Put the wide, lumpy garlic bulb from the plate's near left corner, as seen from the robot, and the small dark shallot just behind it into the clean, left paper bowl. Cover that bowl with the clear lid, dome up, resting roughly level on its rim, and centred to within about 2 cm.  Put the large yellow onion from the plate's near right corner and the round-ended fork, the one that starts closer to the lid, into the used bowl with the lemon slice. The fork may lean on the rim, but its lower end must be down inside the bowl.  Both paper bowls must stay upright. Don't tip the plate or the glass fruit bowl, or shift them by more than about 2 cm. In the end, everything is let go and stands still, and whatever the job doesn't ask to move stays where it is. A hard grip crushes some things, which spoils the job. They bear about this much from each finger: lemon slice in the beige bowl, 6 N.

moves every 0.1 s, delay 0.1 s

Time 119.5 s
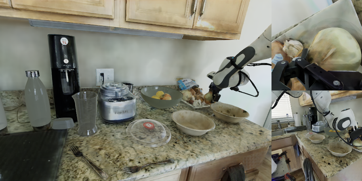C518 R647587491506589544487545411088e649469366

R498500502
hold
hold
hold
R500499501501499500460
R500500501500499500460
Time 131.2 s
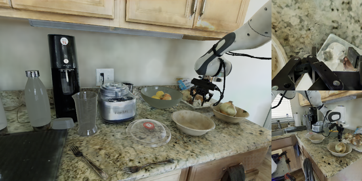C518 R612587466493599511424487564061e628465355

R499509511
R499509512
R499508512501501500460
R499508512501501500460
R499508512501501500460
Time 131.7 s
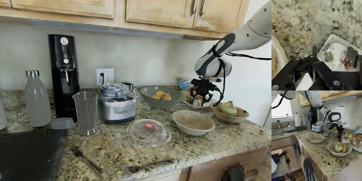C518 R612588466493599511424488564049e628466356

R499508511501501500460
R499508510501501500461
R499507507501500500467
R499507504500500500467
R499506502500500500467
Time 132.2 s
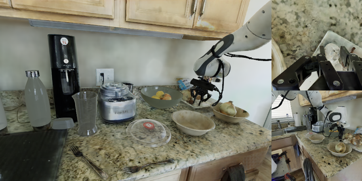C518 R612588469493599512425487564034e628467357

R499506501
R499506500
R499506499
R499506499
R499506499
R500505499
R500505499
R500505499
R500505499
R500505499
R500505499
R500505499
R500505499500500499514
R500505499500500499511
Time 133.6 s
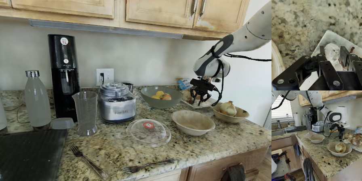C518 R611588469493599512425487564034e628468357

R500505500500500499511
R500504500500500500505
hold
R499498501
R499498500
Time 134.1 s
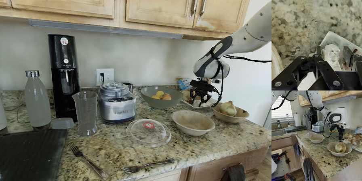C518 R611590469494599512425487565045e627469357

R499498500
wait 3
R500499499497500499500
R500501499495500497500
R500502499493500496500
R501502499493500496500
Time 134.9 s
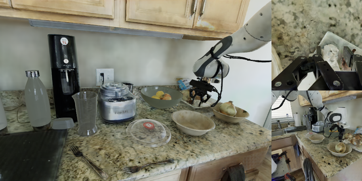C518 R611590469494599511425488565045e627469358

R502503500494500496500
R504503500495500496500
R504502500497500497460
R504501500497500497460
R504501499498500498460
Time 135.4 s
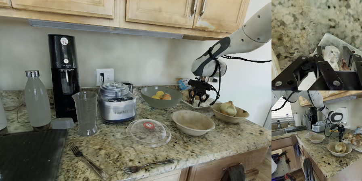C518 R610590469496600506425493565037e627472359

R504502499498500498463
R503501499499500498463
R502501499499500498463
R501501498
R500501498
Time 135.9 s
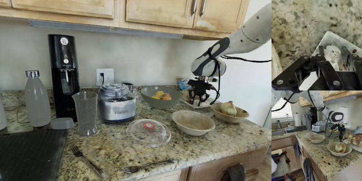C518 R611590469498600504424495565037e627472360

hold
hold
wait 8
R502485493507500504490
R505470488514500507490
R503451476522499510490
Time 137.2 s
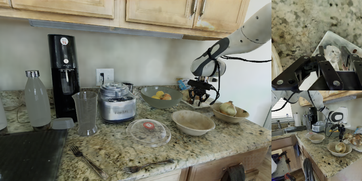C518 R612590470498600509425493566037e627469356

R500434462526497513490
R484436437517493510490
R471445415507490506490
R460458404500488503490
R457468403498488500490
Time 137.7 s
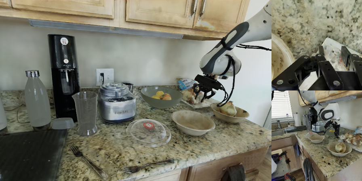C518 R607576456490596525423477560037e630453343

R459476406496488499490
R460481409495488498490
R461485411493487497490
R461487412492487497490
R464496419492487497490
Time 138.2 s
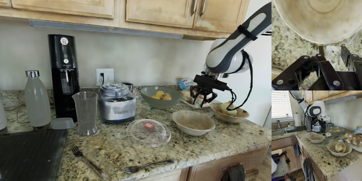C518 R588572419493599513412488546037e634441326

R466504425492487498490
R477522449495491500490
R487537470498495501490
R495538489
R498536501502499502490
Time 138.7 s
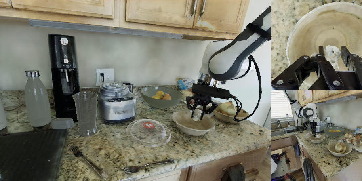C518 R579580399496600504408495538037e633440322

R498527507502498503490
R496519509502498503490
R494510510502498504490
R492505510503498504490
R491500510503498504516
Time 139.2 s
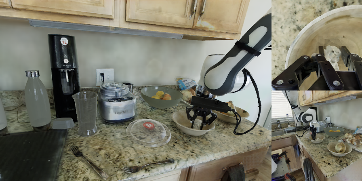C518 R581591397497600503408496539037e626444325

R491498510503498504516
R492498510503498504516
R492498510503498504511
R492497510502498504500
R492496509502498504500
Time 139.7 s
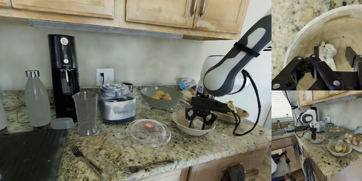C518 R580592398496600504408495539053e626445325

R494496508502498503500
R496497506
R498498503
hold
hold
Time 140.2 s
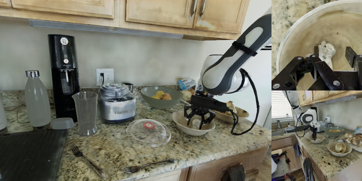C518 R579591400494600506407492537053e627445326

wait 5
R502481498
R503463497
R510444509501499501500
R517431518502499503500
R528445539504498505500
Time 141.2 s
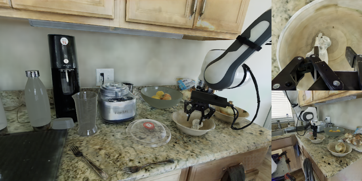C518 R579583404493599508407490535053e630443325

R537464556506497507500
R542485569508496507500
R542498578509495507500
R537506582509495506500
R532511585509495505500
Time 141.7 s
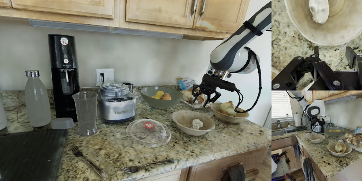C518 R593570426481597518408477530053e638440327

R528514587507495504500
R527515589507495503500
R526516590505496503500
R526516589504496504500
R520515578503496504500
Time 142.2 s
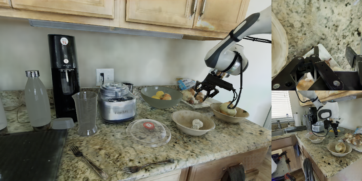C518 R609574460475593527408469523053e637451345

R515513567502497504500
R505510543501497502500
R496506525
R491503511
R490501504
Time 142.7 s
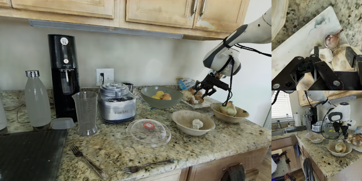C518 R614577477473592529408466520053e639460356

R492499501
R495499500
R497500500
hold
hold
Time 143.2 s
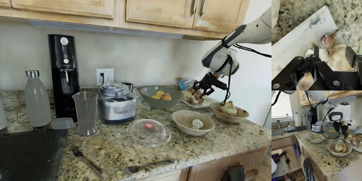C518 R612577477472592528408466519053e638461357

hold
hold
hold
hold
hold
hold
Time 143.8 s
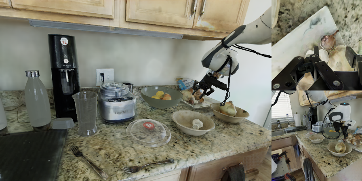C518 R612577477472592528408466519053e638462357

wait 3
R496511502
R492522505
R489529508
R488533510
R489530512
R491526513
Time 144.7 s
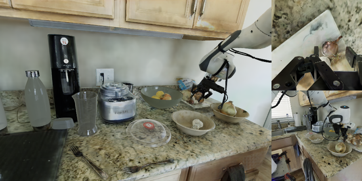C518 R610586477472592526408467520053e636466360

R493519513
R495514512503501501500
R496510511503501501500
R497507509
R498505508
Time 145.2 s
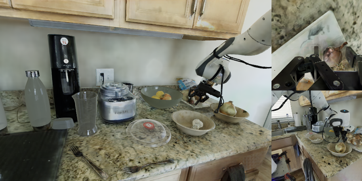C518 R608592479472592526408467520053e635471363

R499503507
R499502507
R499502506
R499502506502501501460
R500501505502501501460
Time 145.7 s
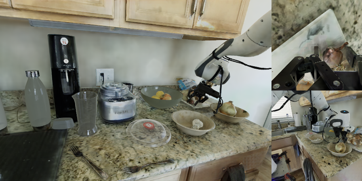C518 R607592480472592526408467520051e635473364

R500501505502501501460
R500501504502501501460
R500501504502501501465
R500500504502500501465
R500500503501500500465
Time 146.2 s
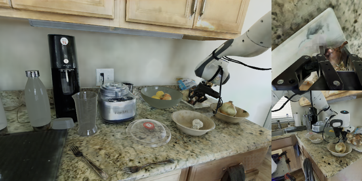C518 R607593481472592527408466520035e635473364

hold
hold
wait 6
R501492490
R502484482
R505464478
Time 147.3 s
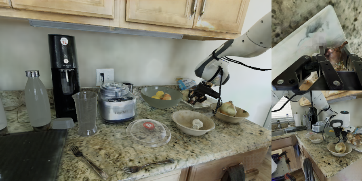C518 R607592482472592528408465520035e635471363

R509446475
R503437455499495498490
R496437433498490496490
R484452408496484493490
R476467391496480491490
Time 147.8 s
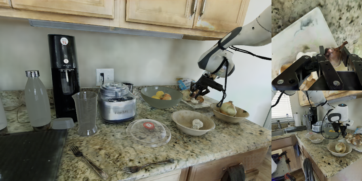C518 R605575473473592529406468511035e636460354

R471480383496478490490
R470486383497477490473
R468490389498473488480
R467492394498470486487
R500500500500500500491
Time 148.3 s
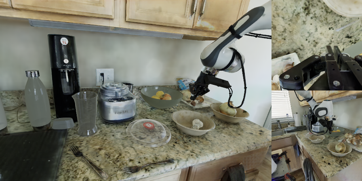C518 R589570441477595519404480482005e636446338

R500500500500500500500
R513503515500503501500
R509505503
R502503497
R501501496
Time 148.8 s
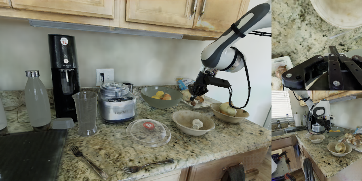C518 R587570438478596519404482478000e636444335

R501501497
R501501497
R514503511498505500540
R528505526497511501540
R546508547496518502540
R559510562496524503540
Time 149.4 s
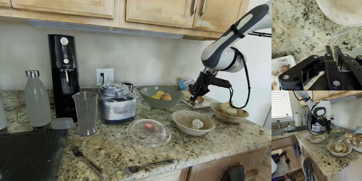C518 R593570443479596520403482484021e636446338

R561515573495527503531
R558519578495529504522
R539524571495525503513
R523528564496521503505
R507522543497514502500
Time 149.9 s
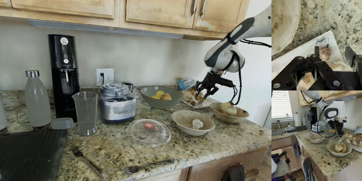C518 R615575467482596522403478514051e637455350

R498515526498509502500
R496507513498505501500
R496501507498504502500
R498498504498504502500
R500497502499504502500
